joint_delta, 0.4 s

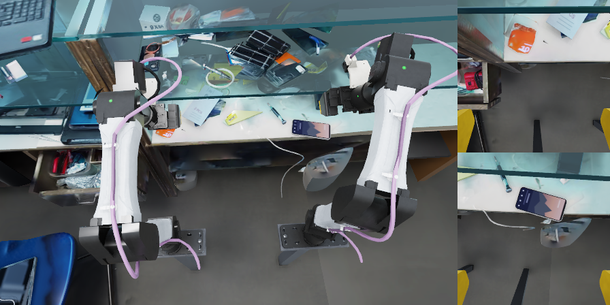R joints -20 78 97 -84 -11 -21, 272 -286 696, 46 4 -88, 6 -100 -1, 93. L joints 2 70 83 -71 1 2, 281 226 668, 52 0 -86, 0 -100 0, 93. Camera -170 35 1261, 49 -1 -87, -5 -100 -2

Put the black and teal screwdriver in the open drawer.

R298579577424341179500 L175444223853236204500
